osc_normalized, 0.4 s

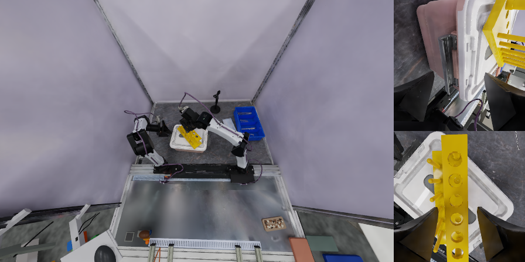R 253 98 272, 50 42 -75, 62 -78 -2, 60. L 259 282 158, 20 -80 -56, -10 -59 80, 76. Camera -164 12 955, 49 4 -87, 1 -100 -4

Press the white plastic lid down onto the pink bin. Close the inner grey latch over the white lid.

[-0.056, -0.209, 0.143, 0.200, 0.156, -0.117, -0.77, 0.000, -0.011, 0.002, -0.012, 0.003, -0.008, -0.79]
